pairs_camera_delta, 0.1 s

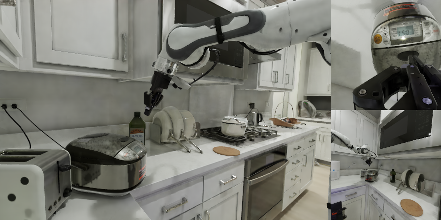R -71 10 656, -38 90 20, -37 5 -93, 0. Camera 385, 2 -100 -8

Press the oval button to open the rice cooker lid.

position x=-22 y=-10 z=+1 rotation rx=+1.2 ry=-1.6 rz=+1.1
